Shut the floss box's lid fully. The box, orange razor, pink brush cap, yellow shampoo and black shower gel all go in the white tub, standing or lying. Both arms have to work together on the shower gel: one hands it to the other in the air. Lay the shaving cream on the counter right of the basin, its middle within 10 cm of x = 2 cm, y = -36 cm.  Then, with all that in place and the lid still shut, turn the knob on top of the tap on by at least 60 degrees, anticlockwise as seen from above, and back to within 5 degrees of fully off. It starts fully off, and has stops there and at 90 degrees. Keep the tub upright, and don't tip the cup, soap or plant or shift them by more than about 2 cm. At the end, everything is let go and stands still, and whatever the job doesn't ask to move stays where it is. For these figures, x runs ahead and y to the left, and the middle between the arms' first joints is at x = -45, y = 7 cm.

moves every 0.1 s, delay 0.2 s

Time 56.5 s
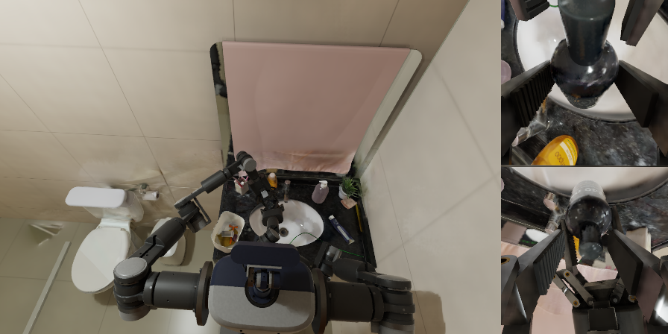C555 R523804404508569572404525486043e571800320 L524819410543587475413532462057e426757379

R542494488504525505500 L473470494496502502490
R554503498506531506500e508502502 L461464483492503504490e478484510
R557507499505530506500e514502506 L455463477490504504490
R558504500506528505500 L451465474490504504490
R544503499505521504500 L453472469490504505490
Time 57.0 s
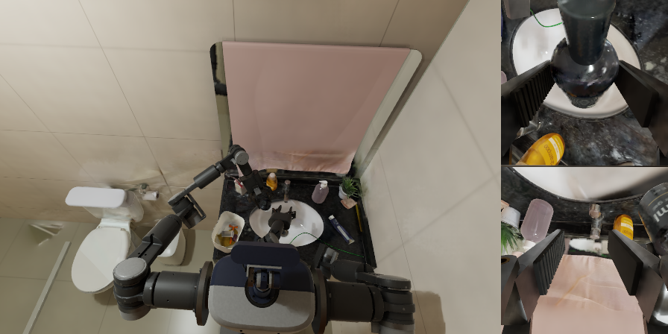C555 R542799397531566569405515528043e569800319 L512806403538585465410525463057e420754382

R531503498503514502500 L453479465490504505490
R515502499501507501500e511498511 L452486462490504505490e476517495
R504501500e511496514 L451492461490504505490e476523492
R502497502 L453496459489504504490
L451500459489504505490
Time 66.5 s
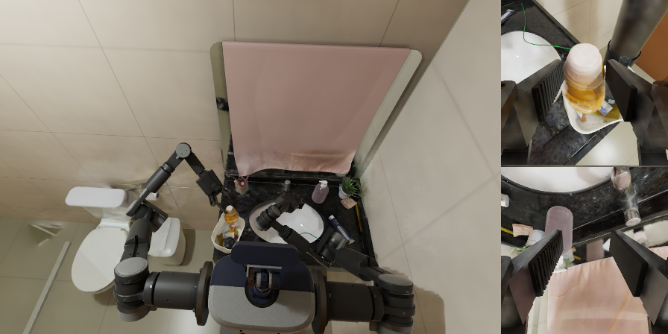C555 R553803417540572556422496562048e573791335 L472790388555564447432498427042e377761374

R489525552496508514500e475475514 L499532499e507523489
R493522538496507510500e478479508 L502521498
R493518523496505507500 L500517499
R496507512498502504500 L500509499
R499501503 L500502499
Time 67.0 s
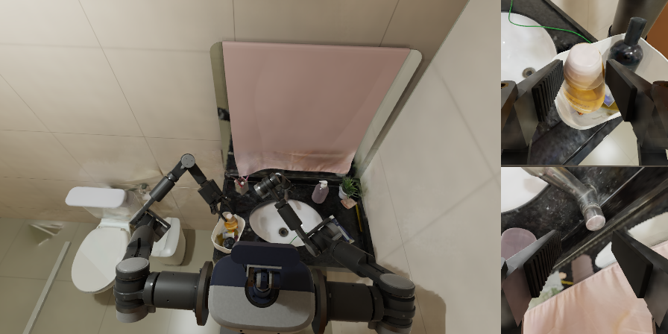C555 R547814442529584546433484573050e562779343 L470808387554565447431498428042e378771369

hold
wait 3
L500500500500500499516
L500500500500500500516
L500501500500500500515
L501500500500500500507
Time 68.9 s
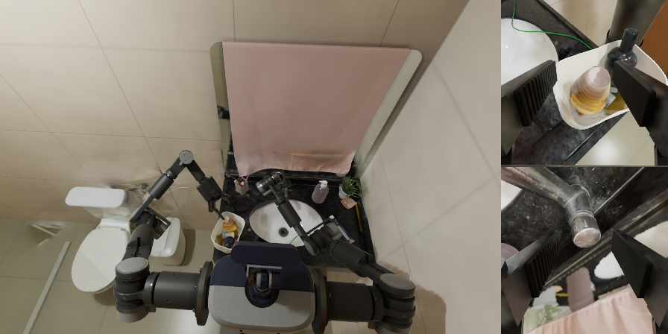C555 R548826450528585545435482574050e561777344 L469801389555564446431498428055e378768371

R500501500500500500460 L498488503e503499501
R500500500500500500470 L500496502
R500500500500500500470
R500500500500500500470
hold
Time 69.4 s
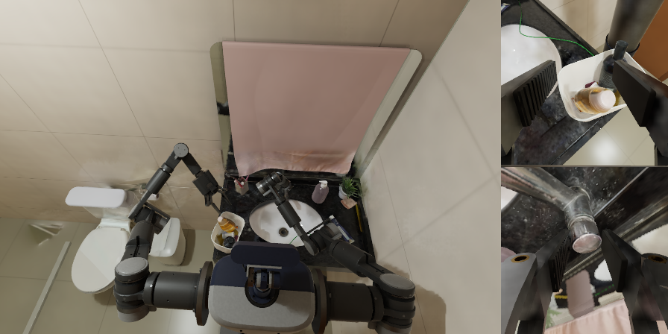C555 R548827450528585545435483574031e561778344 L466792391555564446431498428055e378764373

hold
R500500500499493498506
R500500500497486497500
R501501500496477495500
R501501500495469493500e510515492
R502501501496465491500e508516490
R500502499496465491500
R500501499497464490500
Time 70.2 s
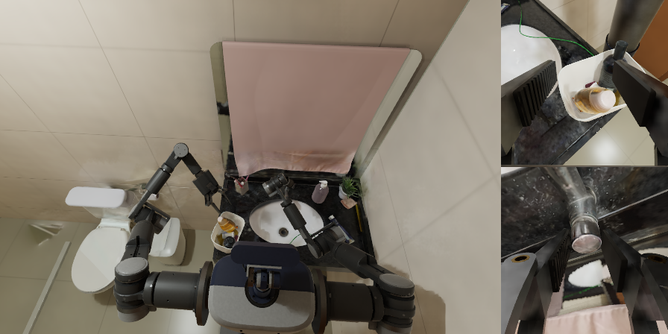C555 R548827451518586548409496541031e566783342 L466792391555564446431498428055e378764373

R503500501499463489500e492511485
R500501500501466491500e484510482
R498502498501470493500
R499502498501478494500
R499501499501486496500
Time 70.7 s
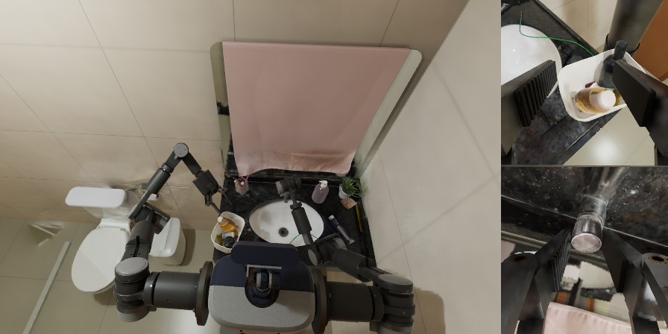C555 R548827451501585552405516475032e566789336 L466792391555564446431498428055e378764373

R499501499500493498500
hold
hold
hold
R500500499500508503500
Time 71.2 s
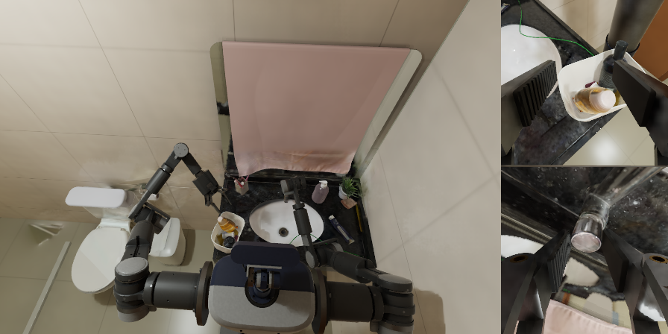C555 R548827451495585553411521459032e563789334 L466792391555564446431498428055e378764373

R500500499499515505500
R498501499498526508500
R498501500498535510500
R498500500500537511500
R500498500502538511500
R500499500503539510500
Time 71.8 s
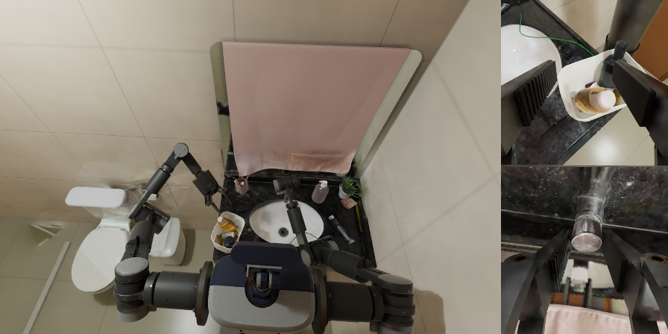C555 R548827451507586551400506503031e558785335 L466792391555564446431498428055e378764373

R500499501505540510500
R501498501506537508500
R501498501506535506500
R501498501505526504500
R502497502504516502500
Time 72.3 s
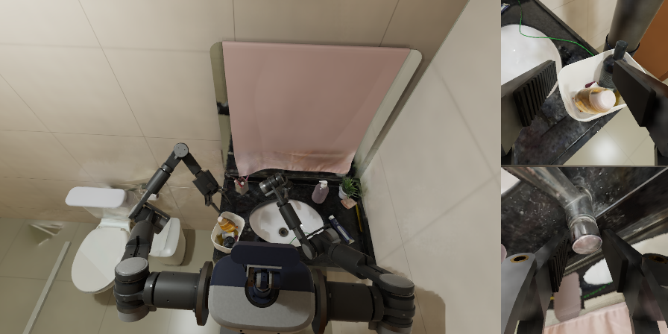C555 R548828451525585546429484569032e559780341 L466792391555564446431498428055e378764373

R502498501503509501500
R501498501
hold
hold
hold
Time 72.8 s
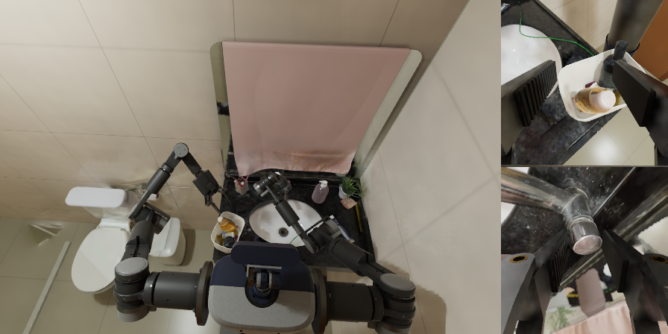C555 R548828450532584544445479581032e560775345 L466792391555564446431498428055e378764373

hold
R501500500500500501519
R500500500500500501519
R500501500500500500516
R500500500500499500505
hold
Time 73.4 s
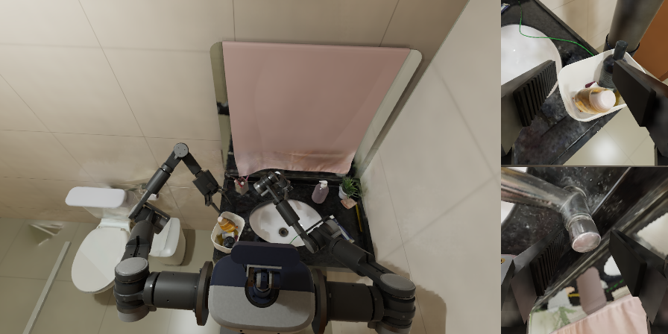C555 R549827450531584544446478581048e560775345 L466792391555564446431498428055e378764373

hold
hold
R497493496
R494486493
R492478490499495499500
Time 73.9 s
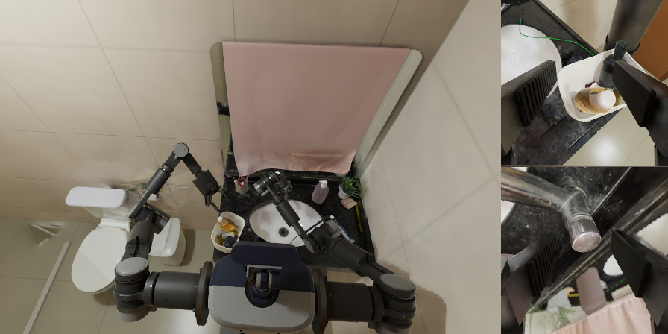C555 R549827450531584544446478581049e560775345 L466792391555564446431498428055e378764373

R493470488498490498500
R495475491498491499500
R497482494499493499500
R498491497499496499500
R499497499
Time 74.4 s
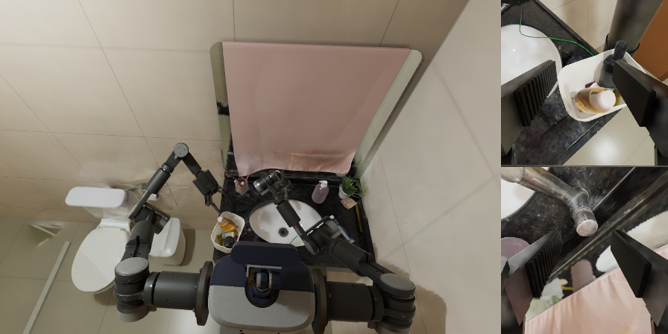C555 R546815445528585545437482575049e560776345 L466792391555564446431498428055e378764373

hold
hold
hold
hold
hold
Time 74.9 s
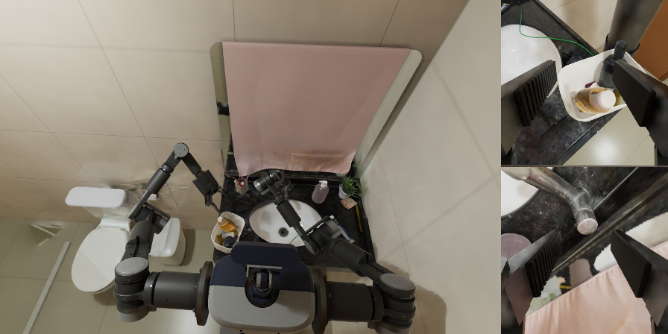C555 R546814444528585544435483574049e560776345 L466792391555564446431498428055e378764373

hold
hold
hold
hold
hold
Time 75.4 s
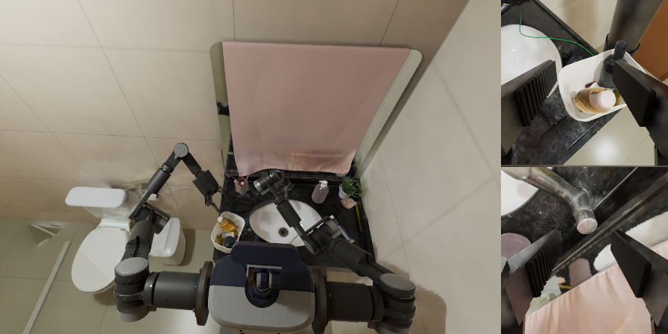C555 R546814444528585545435483574049e560776345 L466792391555564446431498428055e378764373

hold
hold
hold
hold
hold
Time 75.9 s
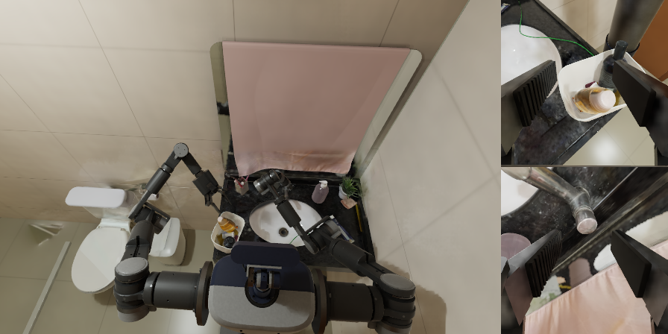C555 R546814444528585545435483574049e560776345 L466792391555564446431498428055e378764373

done
